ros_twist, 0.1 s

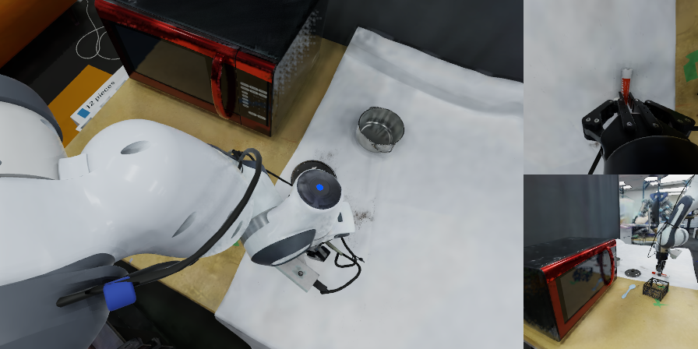R 568 -252 13, 1 -1 -100, -1 100 -1, 16. Camera 347 -321 830, 34 29 -89, 65 -76 0

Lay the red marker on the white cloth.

twist: {linear: {x: 0.000, y: 0.000, z: 0.000}, angular: {x: 0.00, y: 0.00, z: 0.00}}
gripper: {position: 0.000}
